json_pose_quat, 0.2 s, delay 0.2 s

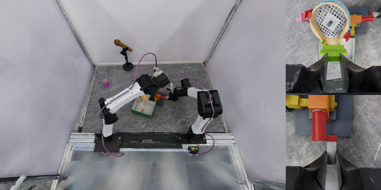R 331 -171 37, 21 74 -64, 96 -29 -2, 18. L 261 -7 275, 64 -1 -76, -30 -92 -24, 22. Camera -173 0 971, 50 5 -87, 1 -100 -5
{"right": {"position": [0.331, -0.171, 0.037], "rotation": [0.262, -0.729, -0.535, -0.337], "gripper": 0.018}, "left": {"position": [0.261, -0.007, 0.275], "rotation": [0.064, -0.920, 0.189, -0.337], "gripper": 0.022}}

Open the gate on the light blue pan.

{"right": {"position": [0.358, -0.177, 0.067], "rotation": [0.233, -0.716, -0.542, -0.372], "gripper": 0.000}, "left": {"rotation": [0.063, -0.921, 0.188, -0.336], "gripper": 0.015}}
